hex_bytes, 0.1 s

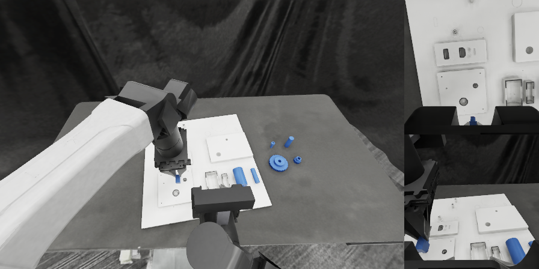R 15 428 151, -9 27 96, 100 4 8, 50. L -74 420 191, 0 98 21, 100 -2 8, 9. Camera 544, -2 79 61, 100 2 0

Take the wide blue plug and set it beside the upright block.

7D78B98368237B67F353E81779D81C8007E680BFFF
